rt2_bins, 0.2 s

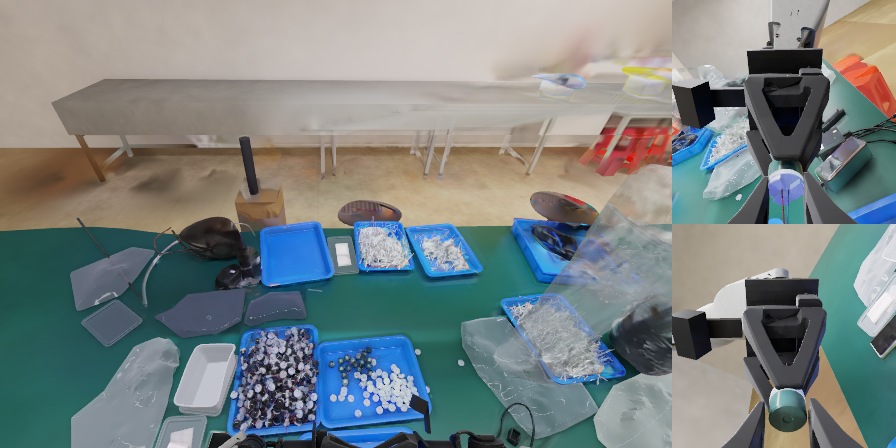R 321 -24 301, 1 100 -1, 49 -1 -87, 23. L 321 5 300, 2 -100 -1, -87 -1 -50, 18. Base. Camera 155 60 991, 78 -1 -62, 0 -100 1

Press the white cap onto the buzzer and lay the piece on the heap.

0 125 134 133 132 128 130 147 127 127 128 128 128 127 218 128 128 128
